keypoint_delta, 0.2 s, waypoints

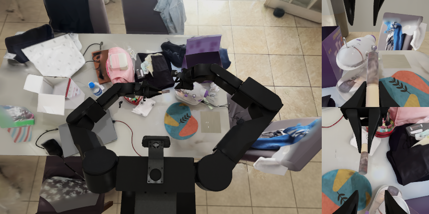R 83 907 434, -59 81 2, 2 -2 100, 34. L -6 972 419, 99 13 -2, -2 0 -100, 15. Camera 1172, 0 95 32, 100 0 0

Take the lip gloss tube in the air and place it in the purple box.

R493509489491493494492495503 L500499500500500506500500496
